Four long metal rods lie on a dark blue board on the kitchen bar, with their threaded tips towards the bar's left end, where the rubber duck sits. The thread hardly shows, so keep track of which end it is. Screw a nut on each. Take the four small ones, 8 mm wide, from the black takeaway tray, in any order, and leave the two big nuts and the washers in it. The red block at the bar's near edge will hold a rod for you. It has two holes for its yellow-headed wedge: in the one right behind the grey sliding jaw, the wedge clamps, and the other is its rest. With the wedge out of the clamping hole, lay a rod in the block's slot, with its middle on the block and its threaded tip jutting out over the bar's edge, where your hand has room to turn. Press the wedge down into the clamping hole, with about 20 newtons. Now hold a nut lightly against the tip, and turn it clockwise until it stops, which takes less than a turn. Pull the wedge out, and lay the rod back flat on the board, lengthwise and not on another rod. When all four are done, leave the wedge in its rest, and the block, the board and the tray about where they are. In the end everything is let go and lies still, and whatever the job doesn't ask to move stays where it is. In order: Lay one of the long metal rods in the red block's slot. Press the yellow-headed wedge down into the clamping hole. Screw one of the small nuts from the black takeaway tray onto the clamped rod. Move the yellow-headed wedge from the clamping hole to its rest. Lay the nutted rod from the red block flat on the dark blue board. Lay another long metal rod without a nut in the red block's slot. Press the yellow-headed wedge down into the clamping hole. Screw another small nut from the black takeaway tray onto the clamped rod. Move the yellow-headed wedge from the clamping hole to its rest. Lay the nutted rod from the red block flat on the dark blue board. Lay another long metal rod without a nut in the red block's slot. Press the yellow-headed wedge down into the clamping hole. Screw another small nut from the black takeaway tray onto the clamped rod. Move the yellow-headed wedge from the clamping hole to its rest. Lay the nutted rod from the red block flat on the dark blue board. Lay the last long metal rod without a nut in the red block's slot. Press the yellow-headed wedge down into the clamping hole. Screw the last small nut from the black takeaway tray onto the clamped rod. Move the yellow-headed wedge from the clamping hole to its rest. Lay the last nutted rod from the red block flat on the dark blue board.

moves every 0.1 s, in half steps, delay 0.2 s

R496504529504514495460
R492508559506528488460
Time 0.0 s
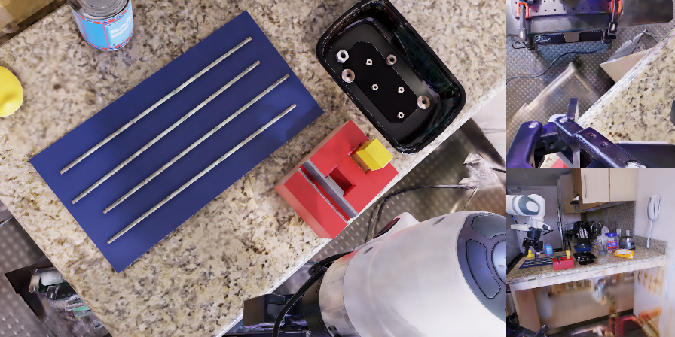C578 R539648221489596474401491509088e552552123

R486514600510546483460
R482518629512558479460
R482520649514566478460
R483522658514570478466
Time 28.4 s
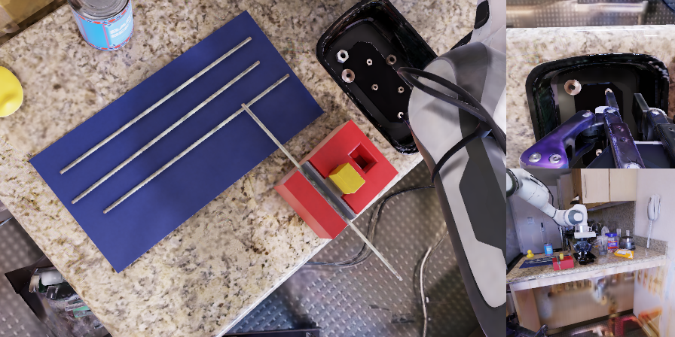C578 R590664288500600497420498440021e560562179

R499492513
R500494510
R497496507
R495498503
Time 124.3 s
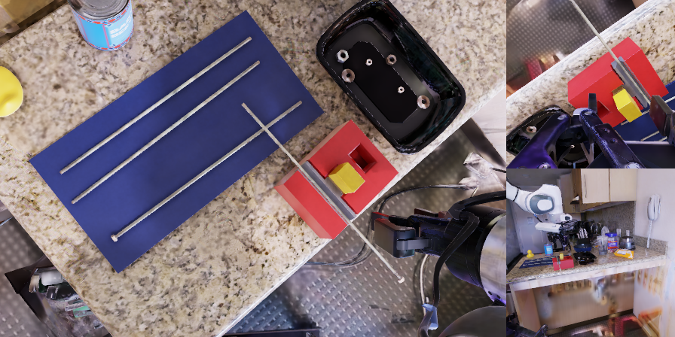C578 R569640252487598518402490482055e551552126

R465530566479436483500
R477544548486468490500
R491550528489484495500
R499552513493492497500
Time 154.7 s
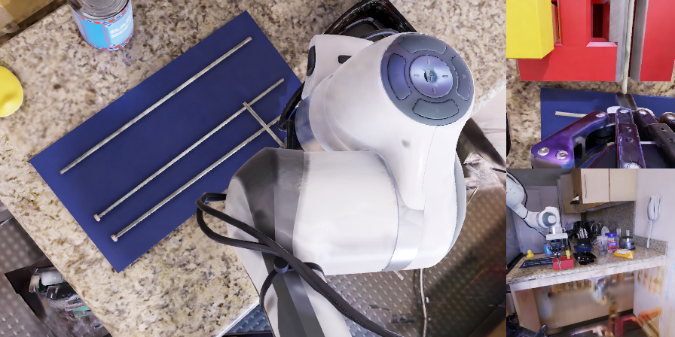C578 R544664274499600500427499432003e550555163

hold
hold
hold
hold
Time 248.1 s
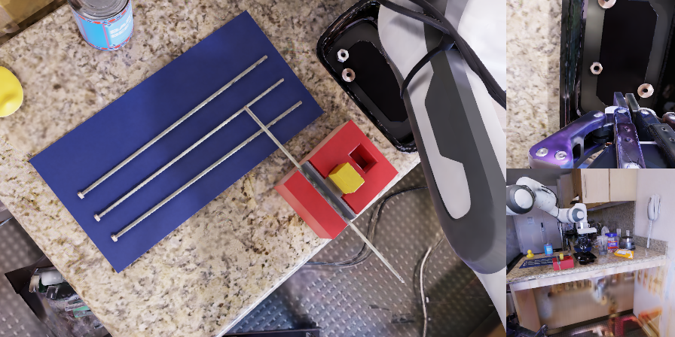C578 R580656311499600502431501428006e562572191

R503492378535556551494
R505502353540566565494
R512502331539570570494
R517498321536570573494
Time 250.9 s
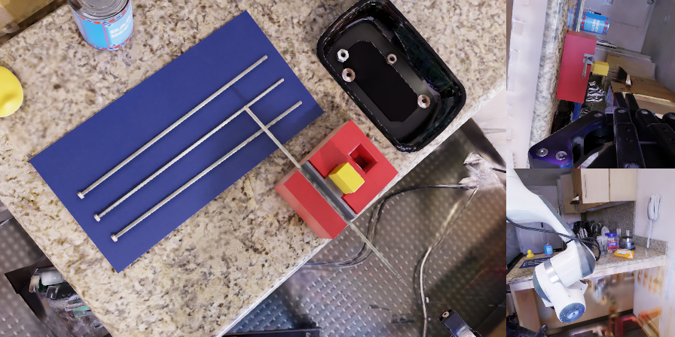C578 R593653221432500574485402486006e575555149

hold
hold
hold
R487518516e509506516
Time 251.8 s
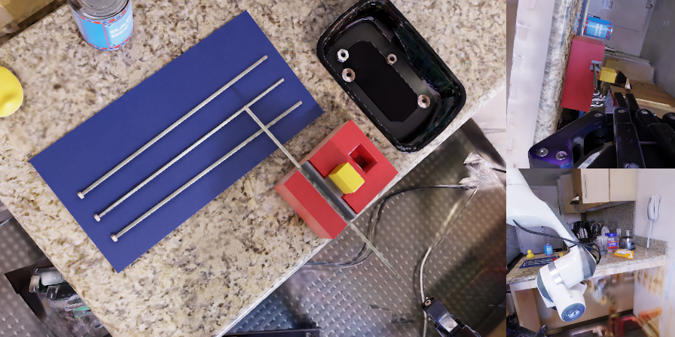C578 R587658225431500572485402485006e577557153

R506512513500508500494
R509502513499508498494
R507502510499508498494
R502500506
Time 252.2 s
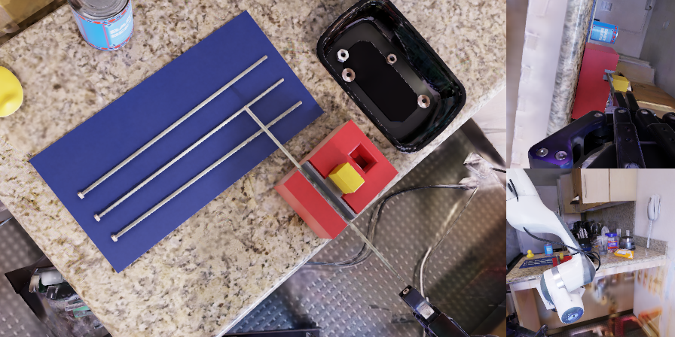C578 R584663227430499572486402485006e580559158

hold
R494496499
R496496498
R496496498
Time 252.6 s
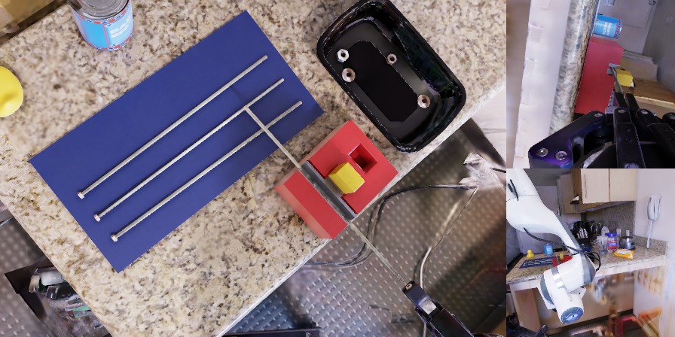C578 R586664229432500574485402486006e580559158

R497496499
R497496499
hold
hold
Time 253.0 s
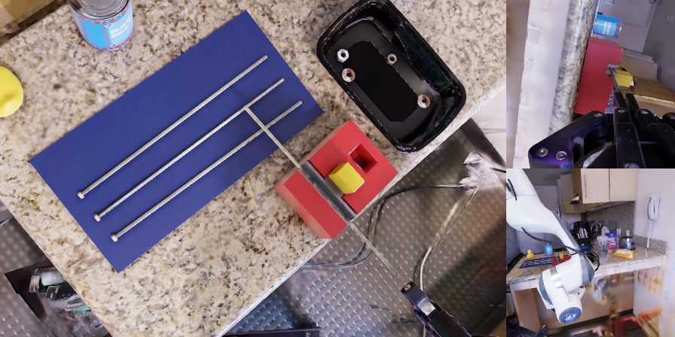C578 R585663228433500574485402486006e579558158

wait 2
R501502502
R499504503
R499504503
R498504504
R498504504
R498502504
R498502504
R496502505
R496502505
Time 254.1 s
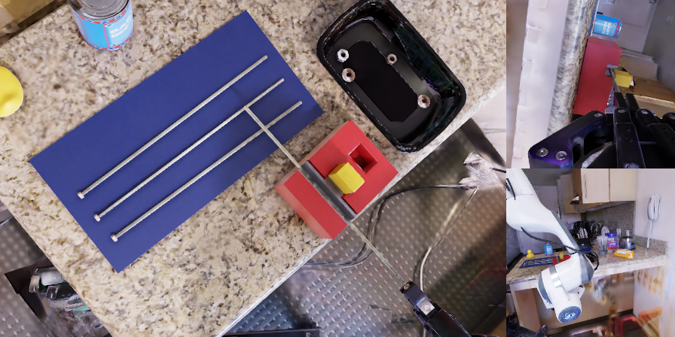C578 R585663229433500574485402486006e579558157

R496502505
R496502505
R496502505
R496502505
R495502506
R495502506
R493502505
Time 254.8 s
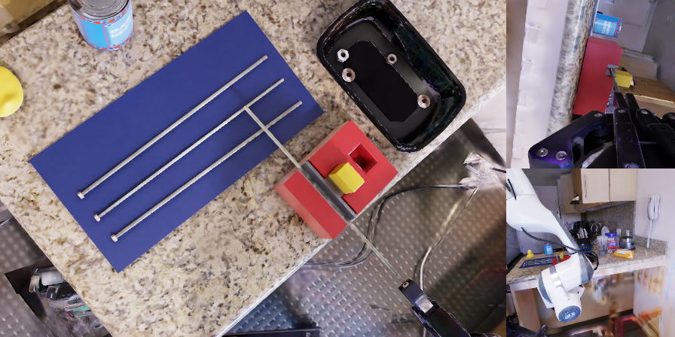C578 R584663229433500574485402486006e579558157

R493500505
R493500505
R495500503
R494500502
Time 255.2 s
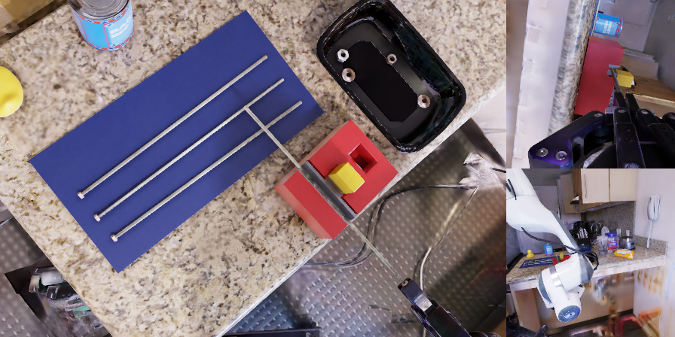C578 R584663230433500574484402486006e579558157

R494500502
R496500501
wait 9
R497498502470498533494
R497498502467498537494
R497498502446498562494
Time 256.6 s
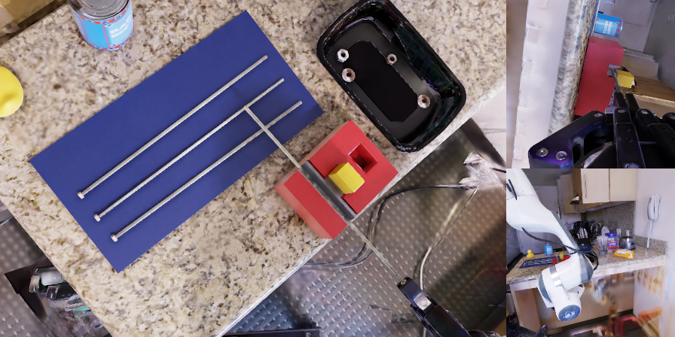C578 R584663230433500574487402488006e578558158

R497498502455498551494
R497498502439498567494
R498498504453498552494
R496498505440498568494
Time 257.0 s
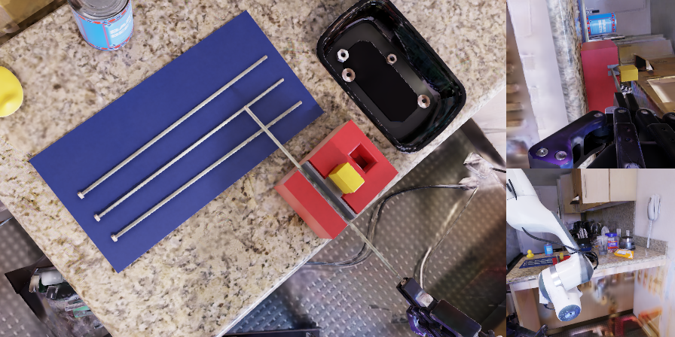C578 R584663230433500574513402512006e578558158

R498498504452498553494
R498498504437498568494
R498498504452500553494
R498496504437500568494
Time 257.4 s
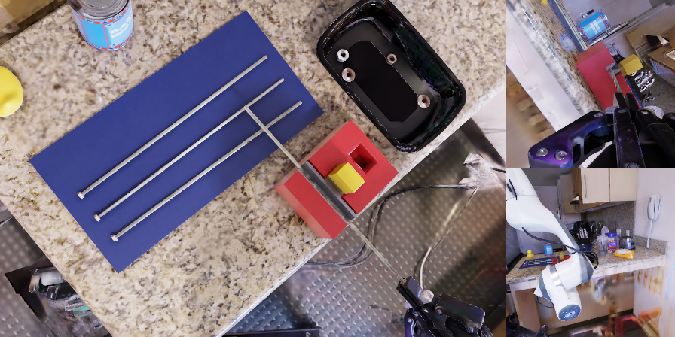C578 R584663230433500574542418538006e578558158

R498496504452500553494
R498496504437500568494
R499496503450500554494
R501496504436500569494
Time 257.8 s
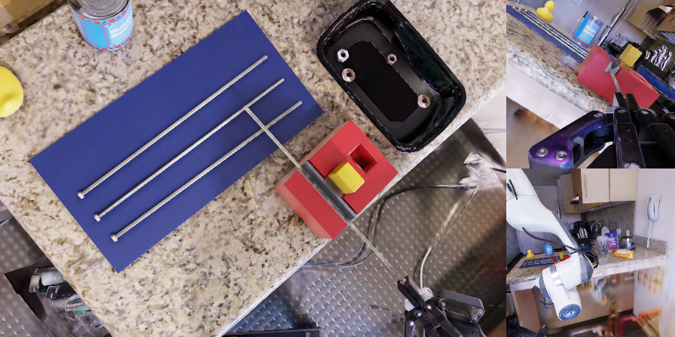C578 R584663230433500574564449558006e578558158

R501496504450498554494
R499496506437498568494
R499498506450498551494
R499498506434498570494
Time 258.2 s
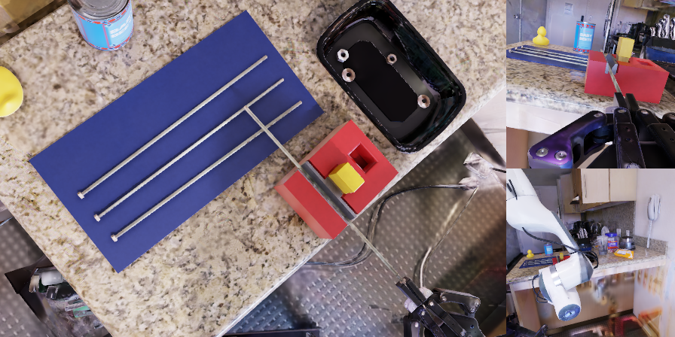C578 R584663231433499574574490567006e578558158

R500498507423498582494
R500498507432498571494
R500498507425498581494
R502498506418496589494
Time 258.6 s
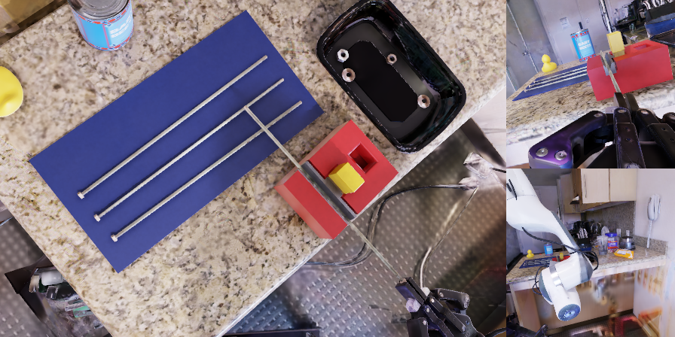C578 R584663231433499575569538562006e578558158

R502498506431496572494
R502500506425496581494
R502500506418496589494
R502498506432496574494
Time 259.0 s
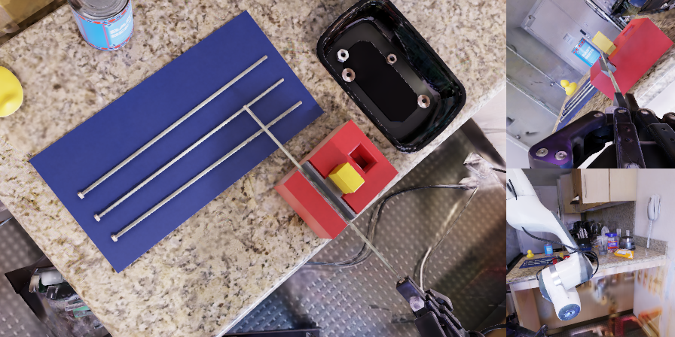C578 R584663231434500575543581539006e578558158

R503500505425496581494
R503500505419496587494
R503500505434496573494
R503500505426496583494
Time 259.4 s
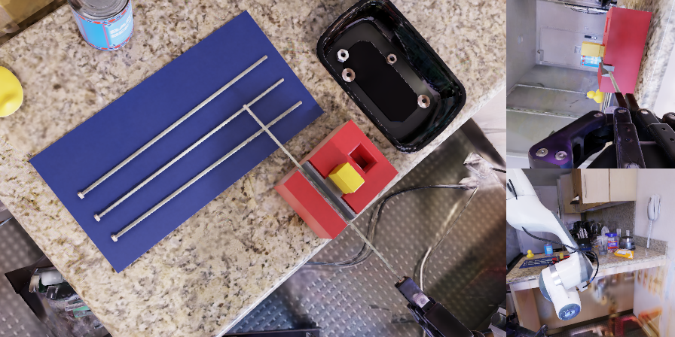C578 R584664231434500575503600503006e577558158

R502500503415496595494
R502500503401496610494
R502500503426496583494
R502500503454496553494
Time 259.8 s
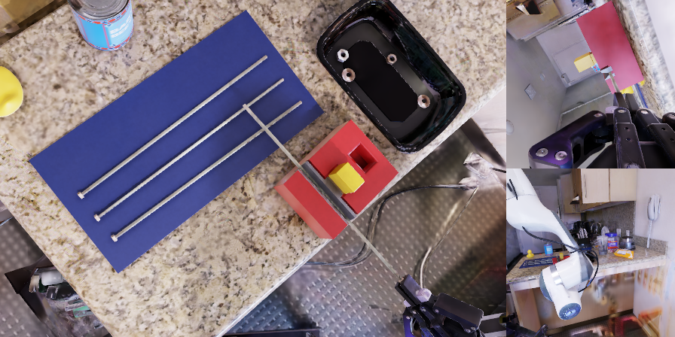C578 R583664231433501575461585464006e577558158

R508500497478498528494
R513500491492498513494
R513500491497498507494
R512500492
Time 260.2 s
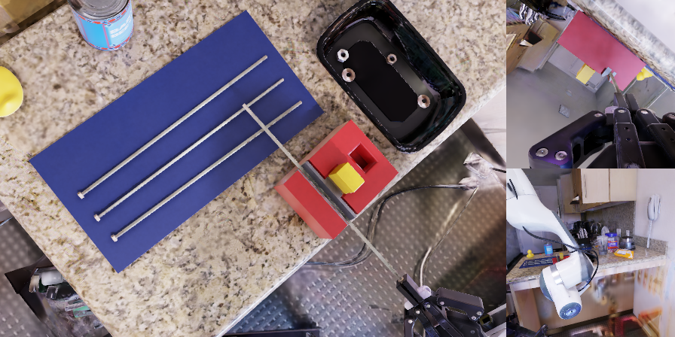C578 R583664231433501574441560446006e577558159

R512500492
R512500492
R513500491
R512500492
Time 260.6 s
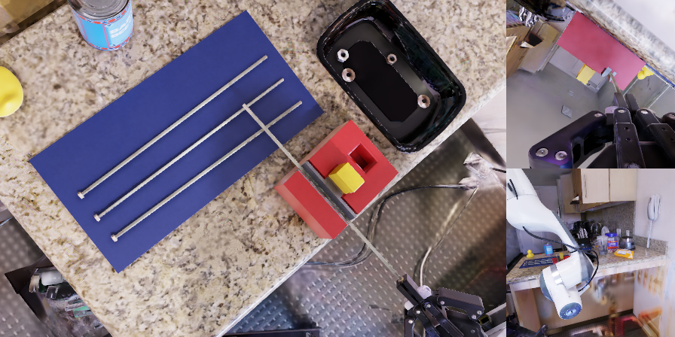C578 R583664231433501574440558445006e577558159

R512500492
R512500492
R512500492
R512500492
R512500492
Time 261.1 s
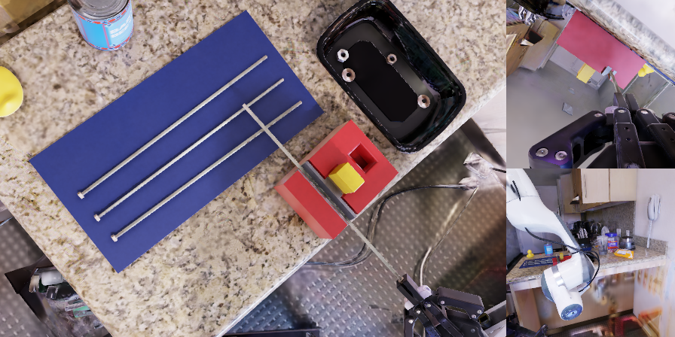C578 R583664231432500573440557444006e578559160

R512500492
R512500492
R512500492
R512500492501502497524
R512500492501502497524
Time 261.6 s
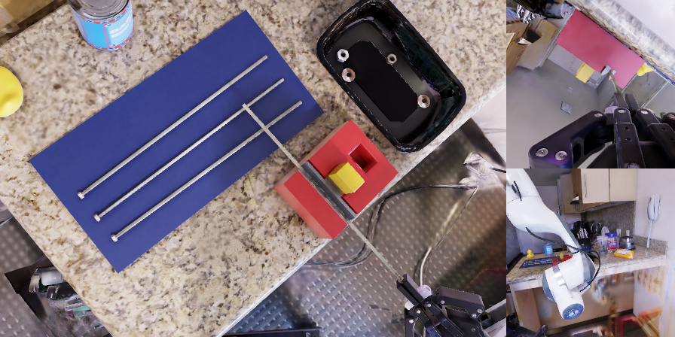C578 R583664231431500573440557444006e579559160

R512500492501502497524
R506500498502502499515
R496502505502500499507
R492502506
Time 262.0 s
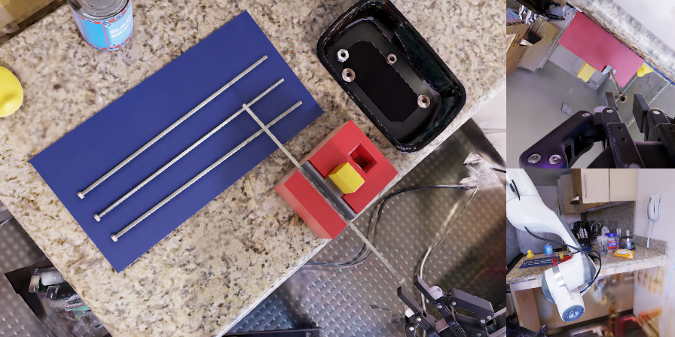C578 R586664229432500574440558445027e579559160

R492502506
R492502506
R493502505
R498502504
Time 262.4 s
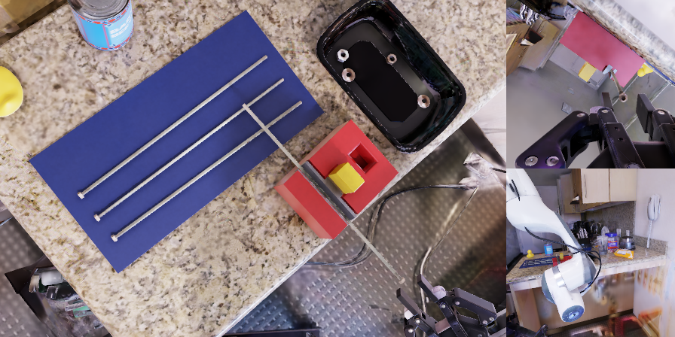C578 R585663230432500573440558445030e579559160

R499504503
R502504503
R517502486503502493526
R533500470506502488526
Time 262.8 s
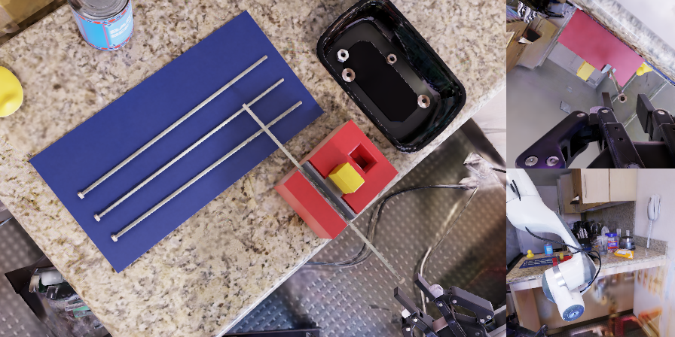C578 R585663230431500573441558444030e579559160

R531486471529500451524
R523472477552496413515
R511458488568490385506
R501444494577484372500
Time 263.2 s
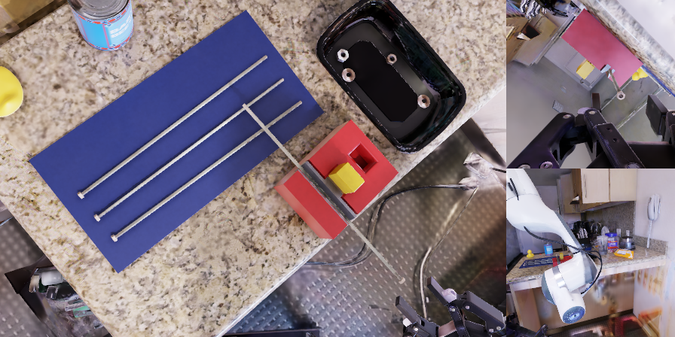C578 R588664228432502573449570451053e578558158

R492436496580478367500
R485434496582474365500
R479438495580468367500
R478442493580462369500
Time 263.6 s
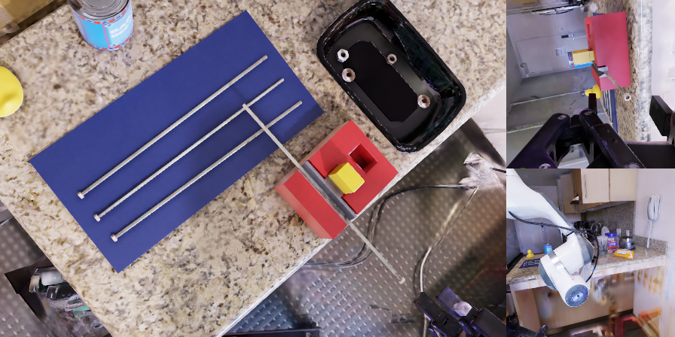C578 R591659228432517571508598484055e569554147

R478444493580456369500
R480446492578450370500
R483448493576444374500
R483450493574438376500
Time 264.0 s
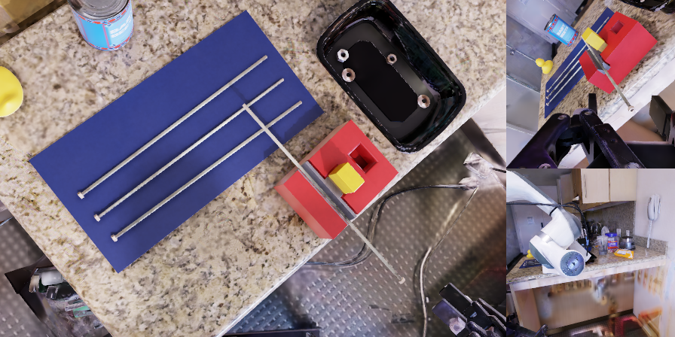C578 R590651228435533568567568530055e557551132

R482454498571432378500
R480460502568428377500
R469474519559420379500
R461484535551414380500
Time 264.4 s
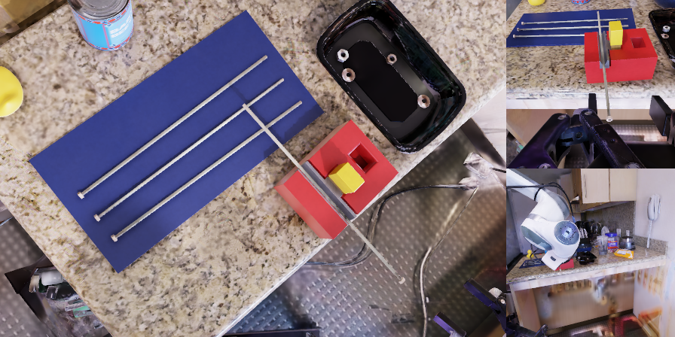C578 R589644228440549563572499569055e548553120

R453494547543406383500
R453498555538400386500
R458498558533392392500
R463496559529386397500
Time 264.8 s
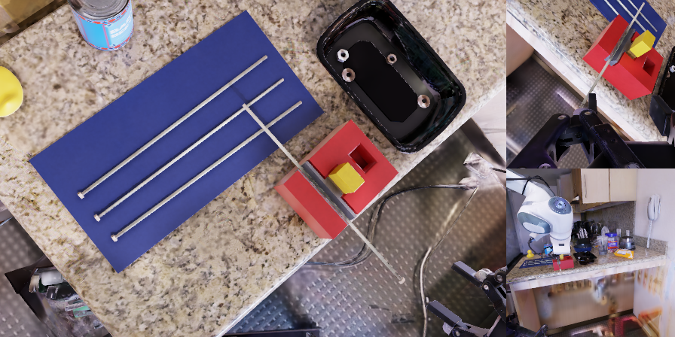C578 R583642233449568553516447583055e543555114

R467496562523380404500
R470498565518374410500
R472500568509368418500
R472502573504366424500
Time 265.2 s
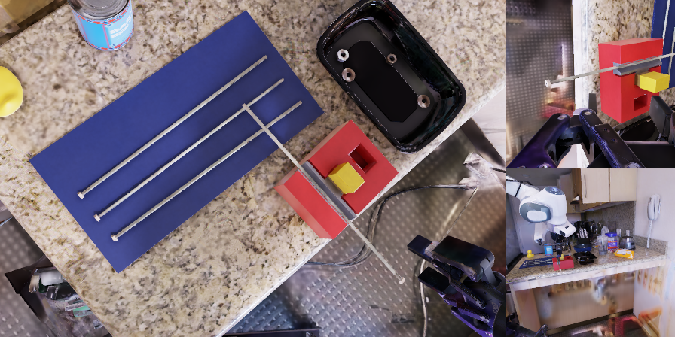C578 R576641241464586537440448561055e543554115

R473502577497362432500
R470502577488358438500
R469500575480356446500
R470498577473356453500
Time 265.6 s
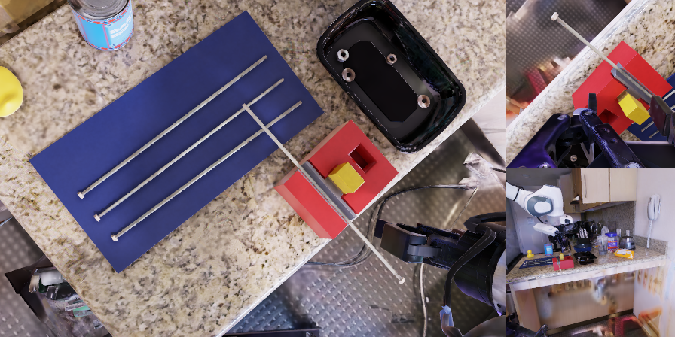C578 R570642249482596520402482499055e546552125

R467508576477398470500
R467518576484438484500
R478532556490472492500
R490540538495488496500
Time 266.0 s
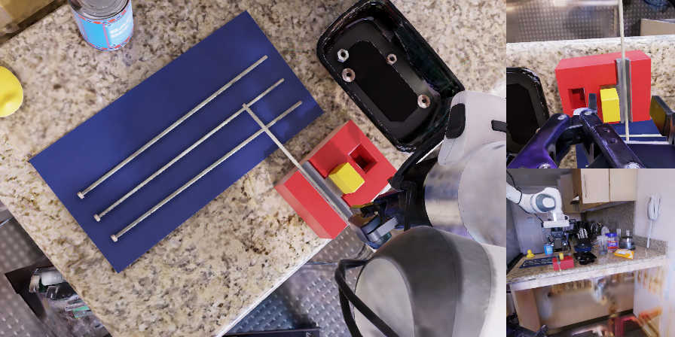C578 R563643258498600503421500439055e549551139

R500542522496496498500
R503542515
R504544512
R504546509
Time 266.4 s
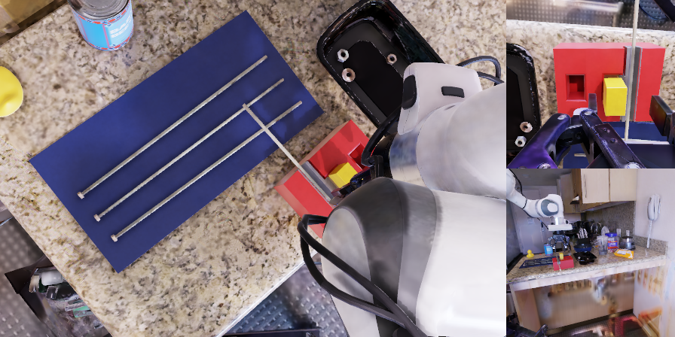C578 R561649263498600498426498433055e550552149

R505534507
R503520505
R503506505
R502500503505500497500
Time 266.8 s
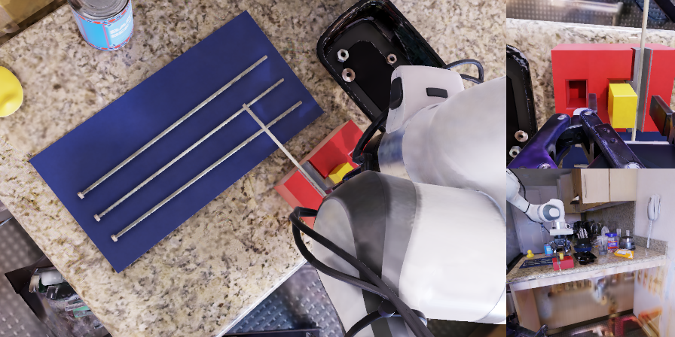C578 R561656264498600497426497432055e551552152

R502498503505500497500
hold
hold
R501498497
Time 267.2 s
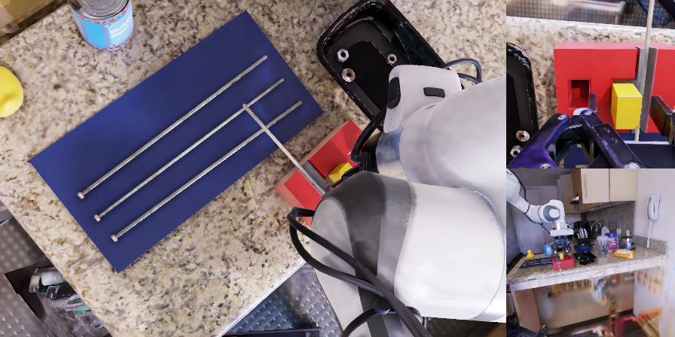C578 R561656265499600499427498432055e551552152

R502496496
R502496496
R502496496
hold
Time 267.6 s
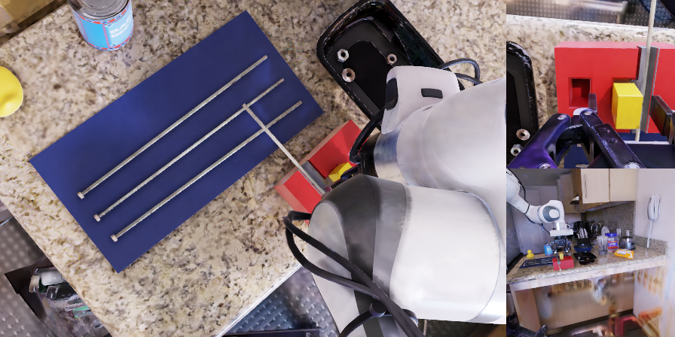C578 R561656265500600499427499432055e551552152

hold
hold
hold
hold
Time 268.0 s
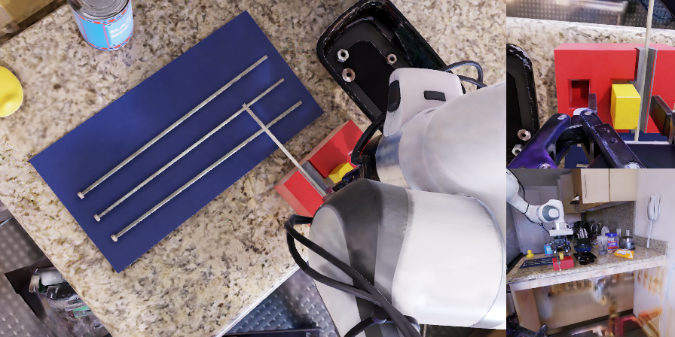C578 R561656264500600500426500432055e551552151

R498500501500500500460
R498500501500500500460
R498500501500500500460
R500500500500500500460
